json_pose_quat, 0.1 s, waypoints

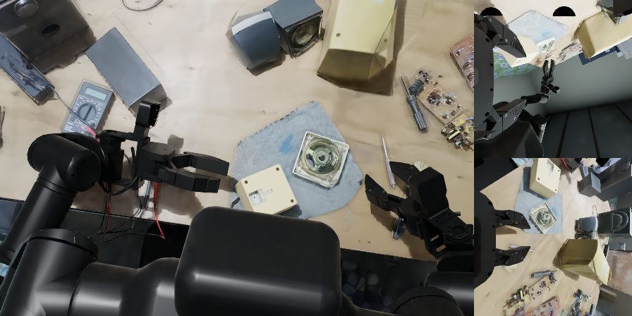R 279 -257 62, 52 38 -77, 59 -81 0, 51. L 217 42 148, -9 -99 4, -41 8 91, 107. Camera 97 16 1103, 17 2 -99, 14 -99 0
{"right": {"position": [0.279, -0.257, 0.062], "rotation": [0.106, -0.893, -0.294, -0.323], "gripper": 0.051}, "left": {"position": [0.217, 0.042, 0.148], "rotation": [0.712, 0.669, -0.178, 0.119], "gripper": 0.107}}

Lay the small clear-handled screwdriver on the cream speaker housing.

{"right": {"position": [0.284, -0.274, 0.059], "rotation": [0.084, -0.910, -0.234, -0.331], "gripper": 0.050}, "left": {"rotation": [0.714, 0.666, -0.181, 0.117], "gripper": 0.108}}
